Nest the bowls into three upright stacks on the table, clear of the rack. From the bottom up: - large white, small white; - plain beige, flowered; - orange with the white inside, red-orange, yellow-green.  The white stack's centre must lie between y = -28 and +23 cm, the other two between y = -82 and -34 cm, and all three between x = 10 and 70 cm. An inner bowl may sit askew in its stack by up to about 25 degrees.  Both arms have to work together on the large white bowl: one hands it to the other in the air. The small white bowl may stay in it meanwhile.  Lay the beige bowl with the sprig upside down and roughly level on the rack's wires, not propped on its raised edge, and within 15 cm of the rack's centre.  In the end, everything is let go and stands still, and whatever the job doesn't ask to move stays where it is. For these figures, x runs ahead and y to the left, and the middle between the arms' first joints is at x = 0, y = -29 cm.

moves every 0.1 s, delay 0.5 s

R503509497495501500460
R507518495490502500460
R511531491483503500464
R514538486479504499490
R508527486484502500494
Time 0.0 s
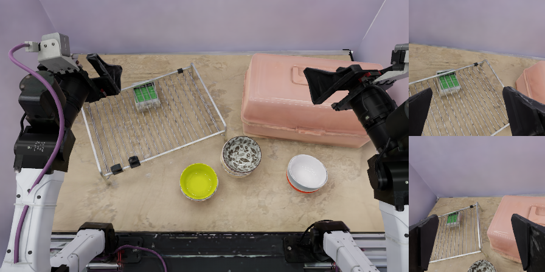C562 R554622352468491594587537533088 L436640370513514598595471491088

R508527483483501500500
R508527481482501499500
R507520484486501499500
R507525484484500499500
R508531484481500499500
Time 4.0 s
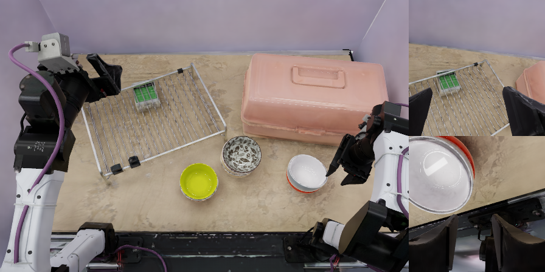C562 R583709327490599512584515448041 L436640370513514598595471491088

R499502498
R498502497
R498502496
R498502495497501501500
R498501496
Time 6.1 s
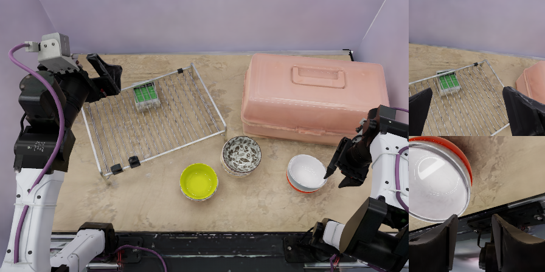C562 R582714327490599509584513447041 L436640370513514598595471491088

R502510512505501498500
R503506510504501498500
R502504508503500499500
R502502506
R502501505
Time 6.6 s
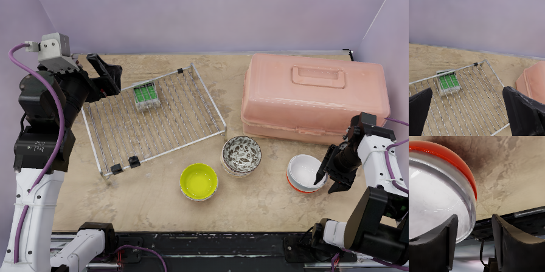C562 R579725327489599504584512447041 L436640370513514598595471491088

R501501504503500499460
R501501504503500499460
R501501504502500499474
R502501502501500499491
R502501501501500499491
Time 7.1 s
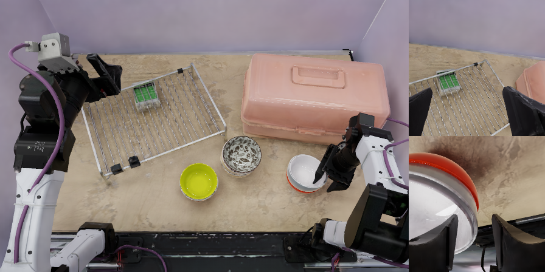C562 R579727328489599506584512447041 L436640370513514598595471491088

R502501501501500499491
R502501501 L505506496495499498460
R502501501 L510511491491498497460
R502501501 L516519485484496494463
R502501501 L521522480480494492490
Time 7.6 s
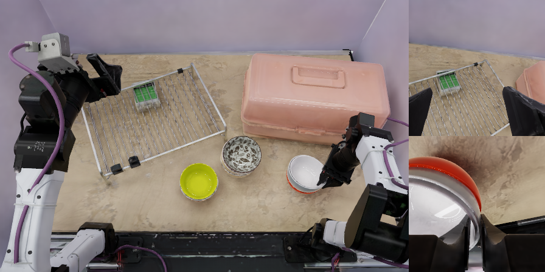C562 R579726329489599507584513447011 L436640370513514598595471491088

R502501501 L520522477477492491493
R502501501 L517524476475490491500
R502487501 L515528475474488491500
R502473501 L515529475473488491500
R500458501501499499491 L514528475474488492500
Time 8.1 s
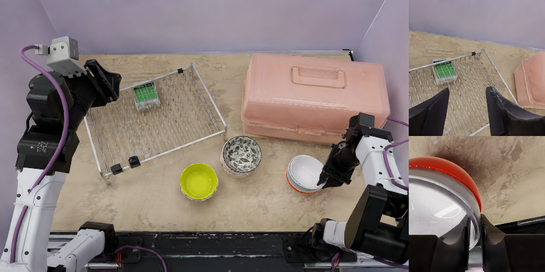C562 R579726329489599508584513447011 L440645367515523596595468493043

R498445502 L512525476476488492500
R493446499 L508519480481489494500
R477449497503494503492 L509518479481490493500
R463453494503490505492 L512517479480490493500
R463461492502491506492 L510512483484492494500
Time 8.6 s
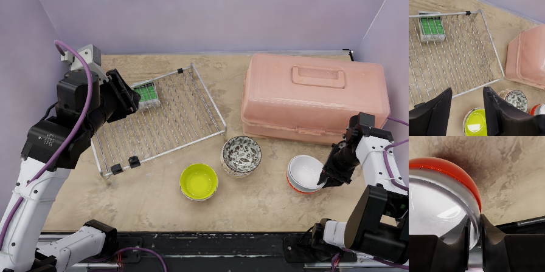C562 R580725329491599508584512447010 L451654359514550585591460508040

R461463495503492506492 L513515481482492494500
R460465497504492506492 L515517478480492493500
R454465501506490505492 L521518474477492492500
R450464503507489505492 L525520472474493491500
R451465504508490505492 L525521470473492491500
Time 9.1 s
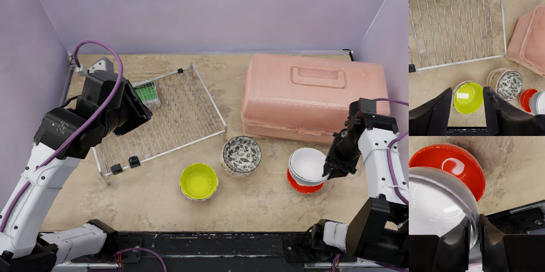C562 R578713331496599510589508454010 L457663352512570571587458527040

R453466505507491505492 L525520469472492491500
R451468507507490505492 L525517468472492491500
R450469508507490504492 L526515468472493491500
R462475507505494504492 L518508475480494493500
R462477508505493504492 L517509477482495494500
